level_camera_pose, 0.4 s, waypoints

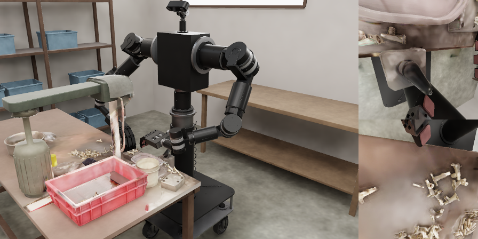R -403 892 2023, 72 66 21, -11 40 -91, 117, tips -37 84 167, 69 210 227, 66 239 203, 64 257 170. L -97 866 1834, 41 20 89, 81 -52 -26, 117, tips -32 -91 165, 54 -218 212, 49 -244 186, 47 -262 154. Base. Camera 924, 0 34 94, 100 0 0
R399723756572566521489540409117t500500500i500500500m500500500r500500500 L476717709541520589581448474117t500500500i500500500m500500500r500500500 B500500500

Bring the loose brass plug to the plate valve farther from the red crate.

Rm501500500r501500500 L476716716536517592580445478117i501500500
